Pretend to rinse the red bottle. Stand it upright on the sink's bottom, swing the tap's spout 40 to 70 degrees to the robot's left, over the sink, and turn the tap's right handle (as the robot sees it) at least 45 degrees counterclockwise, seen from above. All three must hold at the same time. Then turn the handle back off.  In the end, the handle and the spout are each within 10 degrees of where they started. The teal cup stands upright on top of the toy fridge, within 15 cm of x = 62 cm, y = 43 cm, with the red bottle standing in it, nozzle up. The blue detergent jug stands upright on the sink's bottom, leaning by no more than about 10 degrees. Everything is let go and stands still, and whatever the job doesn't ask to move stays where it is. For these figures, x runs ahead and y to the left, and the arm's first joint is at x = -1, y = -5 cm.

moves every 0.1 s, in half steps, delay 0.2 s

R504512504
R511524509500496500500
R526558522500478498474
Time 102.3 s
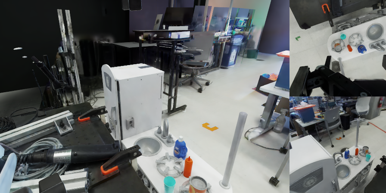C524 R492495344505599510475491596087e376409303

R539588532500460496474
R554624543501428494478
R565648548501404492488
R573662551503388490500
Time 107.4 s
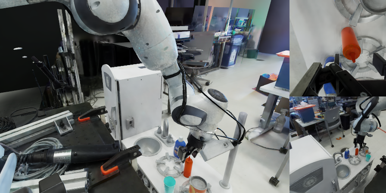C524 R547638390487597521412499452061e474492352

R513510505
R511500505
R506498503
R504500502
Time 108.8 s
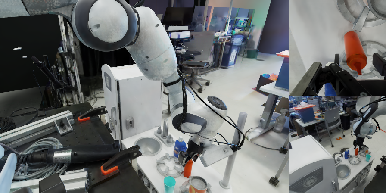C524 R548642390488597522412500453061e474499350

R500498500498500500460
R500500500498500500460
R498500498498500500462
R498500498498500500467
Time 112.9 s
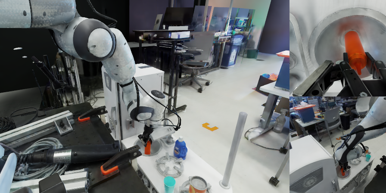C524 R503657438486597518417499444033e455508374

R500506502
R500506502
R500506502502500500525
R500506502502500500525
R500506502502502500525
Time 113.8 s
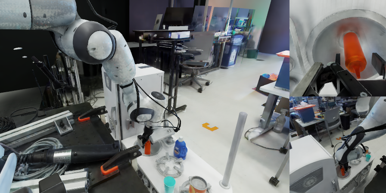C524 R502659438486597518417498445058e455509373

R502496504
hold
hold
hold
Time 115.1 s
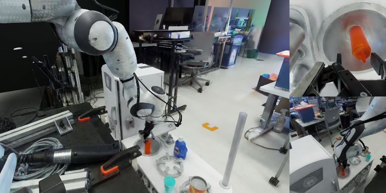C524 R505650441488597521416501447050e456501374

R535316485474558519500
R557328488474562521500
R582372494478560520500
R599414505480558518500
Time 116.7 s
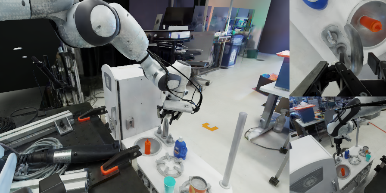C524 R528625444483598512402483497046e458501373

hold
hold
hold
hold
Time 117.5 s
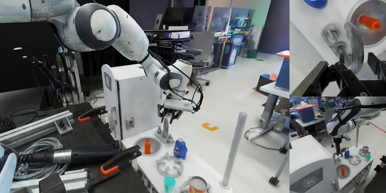C524 R528624445482598511402482498046e458503372

R496496500498500500481
R496494500498500500481
R496494500500500500460
R498494500500500500468
R498494498500500500477
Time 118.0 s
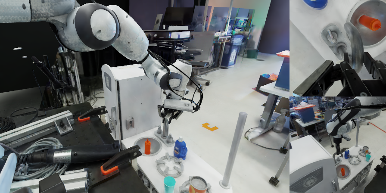C524 R528624445482598510402482498027e458503372

R500494498500500500479
R500494498500500500479
R498494498500500500479
R498494498
R498494498
R498494498
R498494498
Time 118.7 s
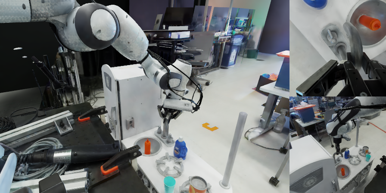C524 R528624445482598510402482498021e458503372

R496496498500510500490
R492496499500520500490
R488496499500534500490
R484496502500544502490
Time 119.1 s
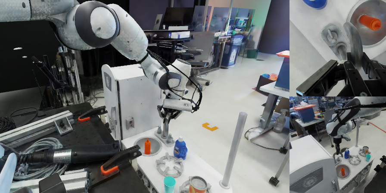C524 R528624445483598510402483500021e458501373

R482498502500552502490
R482498504500554500490
R482498504502556500490
R482498506502556500490
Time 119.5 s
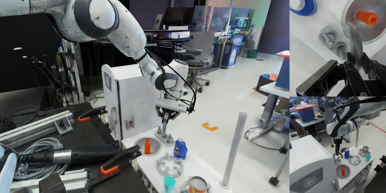C524 R526624445485598513404483520021e457496375

R483498508502556500490
R483498508502554500490
R483498510500554500490
R485498509500554500490
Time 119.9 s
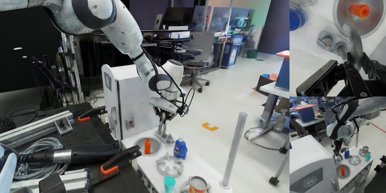C524 R523624447489598517413483546021e455491377

R485498511500554500490
R485498511500554500490
R487498511500548500490
R491498509500540500490
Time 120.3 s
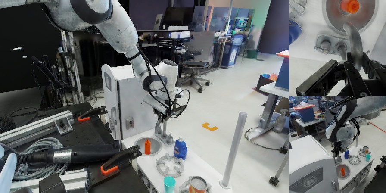C524 R521624448495598519428483567021e452488380

R492498505500526500490
R494498503500514500490
R496498500502508500490
hold
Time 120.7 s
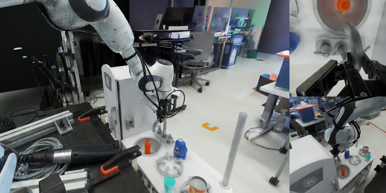C524 R520624450499598520441484579021e449487382

hold
hold
hold
hold
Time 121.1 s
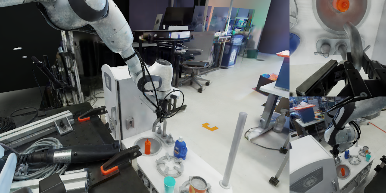C524 R520624450500598520442484580021e449487382

R498498498500502502525
R498498498500502502525
R498498498500502502525
R496500502502502502516
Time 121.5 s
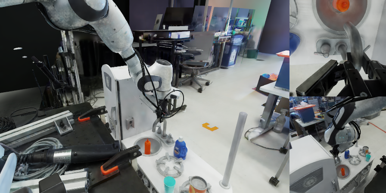C524 R520624449500598520443484580025e449487382

R494504505502502502507
R494508505
R497508506
R499506506
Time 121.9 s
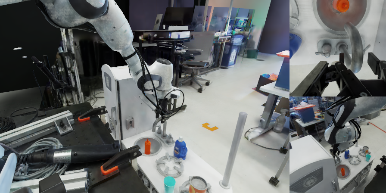C524 R520623449500598520444483581046e449486382

R501506506
R502506504
R502506504
R502506504
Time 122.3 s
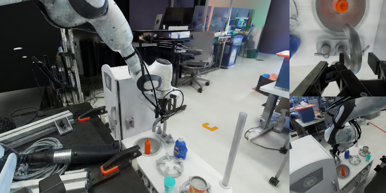C524 R520623449499598520444483581046e449485383

R502492504
R502478504
R506456497498484496500
R507434491493468493500
R515436464484440481500
R518446438477420474500
R523478423477406468490
R527506421480400464490
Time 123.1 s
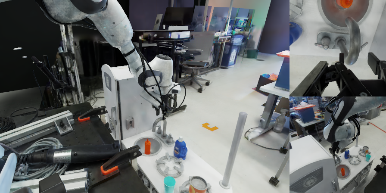C524 R522618449502598518430488571046e449482383

R528532435486396459493
R525548451490396459500
R526558475498394460500
R525566492502394460500
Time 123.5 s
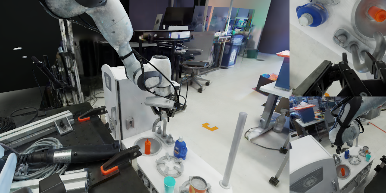C524 R527620440513598513405508530036e450480381

R529574507509406465500
R532578519511418469500
R535572529510444477500
R537566535508468483500
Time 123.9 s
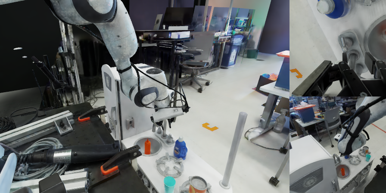C524 R529631437521595523406527477036e457489375

R534560539507484489500
R528558545505490491500
R524550540503490494500
R521544534501492494500
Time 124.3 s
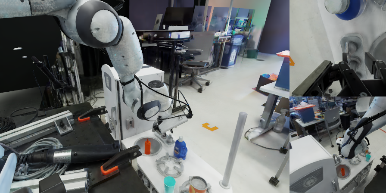C524 R532639439523593528410531469036e461500370

R519528526501492494500
R516516519501494494500
R511508515500494496500
R509504511500494496500
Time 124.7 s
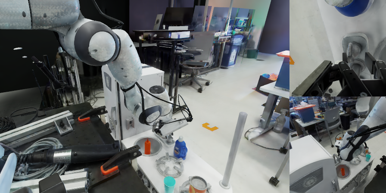C524 R534645442523593529411533468036e459509369

R507502509498494496500
R505500510498494496500
R503502506498494498500
hold
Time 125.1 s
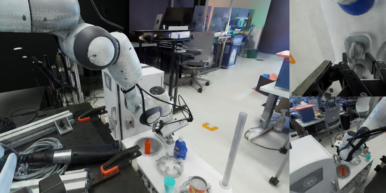C524 R535646444524592530412534467036e458512369

hold
hold
hold
hold
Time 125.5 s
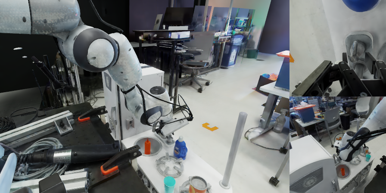C524 R535646444524592530413534465036e458513369

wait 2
R500498500500500500491
R500496500500500500491
R500496500500500500467
R500496500500500500473
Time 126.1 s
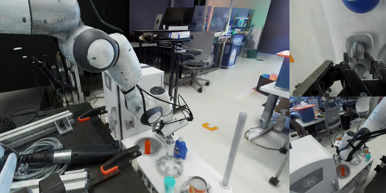C524 R535646444524592530413534465027e457513368

R500496500500500500477
R498498500500500500480
R498498500500500500480
R498498500500500500480
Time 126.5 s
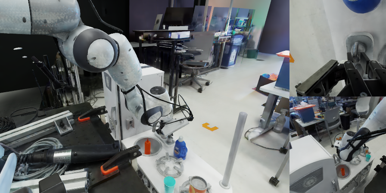C524 R535646444524592530413534465020e458513368

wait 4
R500498500498492498490
R500498500495486494490
R500498500493474491490
R500498500491466489490
R500500500491460487490
R500500498491458487490
R502500500491458487490
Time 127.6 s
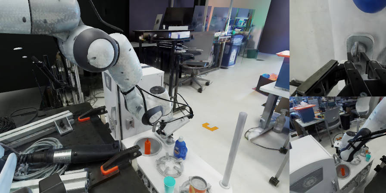C524 R535646444525592529419536454020e458513368

R502500500491458489490
R502502500491458489490
R502502500491456489490
R502502500491456489490
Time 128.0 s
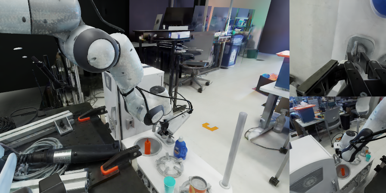C524 R536646444525593529433538436019e459513367

R502502500493456489490
R502502500493458489490
R502504500493458487490
R500504500491458487490
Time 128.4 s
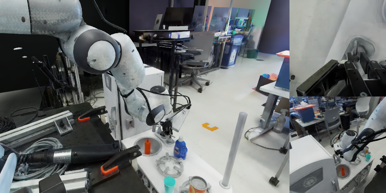C524 R536645444525593529454537419019e460513366

R500504500491458487490
R500504500493462489490
R500506500495468492490
R500506500498480496490
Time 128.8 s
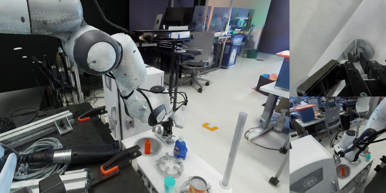C524 R536645444525592529473535410018e461513365

R500506500500488498490
R500506500
R500506500
R500506500
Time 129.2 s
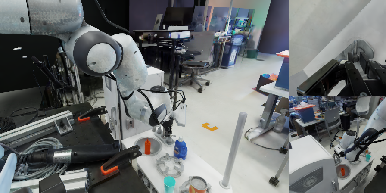C524 R536645444525592529484533407018e461513364

R500506500
R500506500
R500506500
R500506500
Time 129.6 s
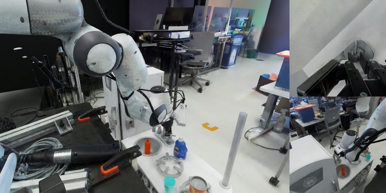C524 R536645444525592529485533407018e461513364

R500506500
R500506500
R500504498505512506490
R500502498507522507490
R498502498511536513490
R498502498513546515490
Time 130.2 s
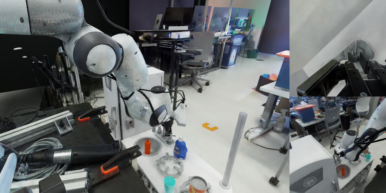C524 R536645444524592530484534407018e462513364

R498502498514552517490
R498502498514556517490
R498502498514556517490
R500500500500500500490
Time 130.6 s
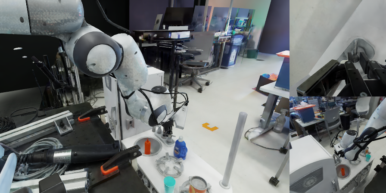C524 R536645444523592530466537413018e462513364

R500500500500500500490
R509498505498494498490
R509498505
R509498505
